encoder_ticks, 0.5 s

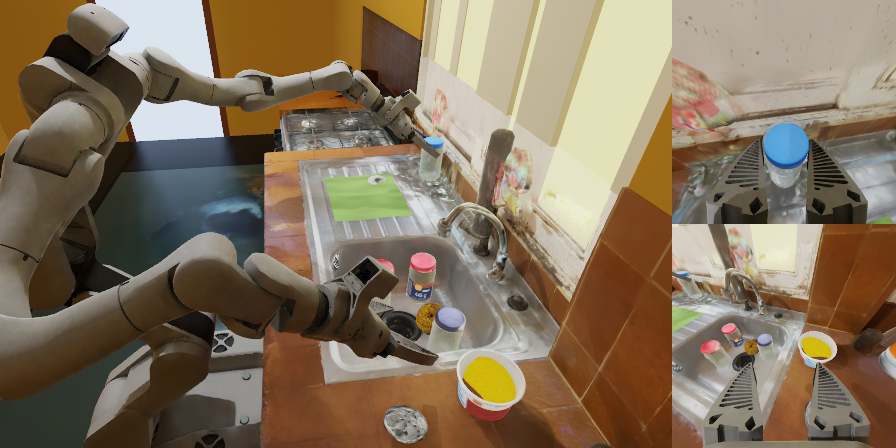R joints -77 -62 41 -120 58 -61 21, 526 -391 299, 70 29 -66, 38 -93 0, 110. L joints -5 41 32 -59 -41 48 -15, 836 380 293, 78 -13 -61, -17 -98 -1, 82. Camera 335 -846 858, 11 82 -56, 99 -14 0
1169,1338,2517,685,2713,1359,2291,110,1988,2511,2410,1378,1584,2598,1883,82

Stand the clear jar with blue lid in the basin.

1169,1338,2517,685,2713,1359,2291,111,1985,2521,2391,1324,1563,2661,1910,41
